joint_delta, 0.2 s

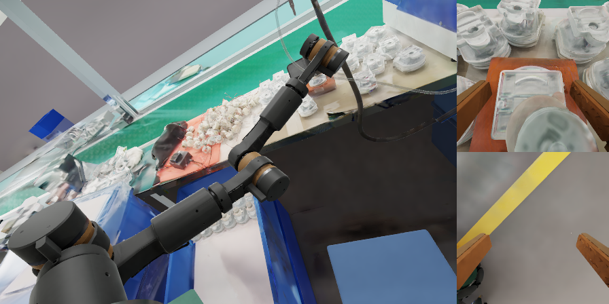R joints 116 -88 73 77 -10 -51 -159, 358 -433 -393, 24 -3 -97, 0 -100 4, 72. L joints -20 97 -76 -33 25 76 -56, 906 500 57, 53 46 -71, 66 -75 1, 63. Base. Head 53 59. Camera 332 36 511, 24 76 -61, 61 -60 -51

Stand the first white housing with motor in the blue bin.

L503500500505501494496496 B500500500
